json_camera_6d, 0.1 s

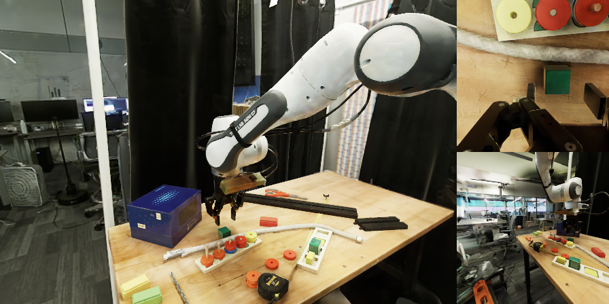R -9 226 807, 0 96 27, -85 15 -50, 53. Camera 482, -2 -97 -25
{"arm": {"position": [-0.009, 0.226, 0.807], "rotation": [0.523, 0.230, -0.821, -0.853, 0.146, -0.502], "gripper": 0.053}}

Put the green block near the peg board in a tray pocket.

{"arm": {"position": [-0.017, 0.240, 0.813], "rotation": [0.515, 0.201, -0.833, -0.857, 0.147, -0.494], "gripper": 0.052}}
